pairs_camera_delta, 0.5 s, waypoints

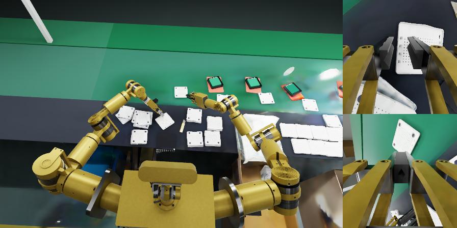R 121 -128 1436, -40 -25 88, 30 87 39, 0. L -76 -4 1448, 40 42 81, 64 50 -58, 24. Camera 1277, 2 -51 -86

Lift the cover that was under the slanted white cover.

R: position x=-64 y=+89 z=-16 rotation rx=+0.5 ry=-7.5 rz=-11.3 | L: position x=+0 y=+0 z=+0 grip=+1
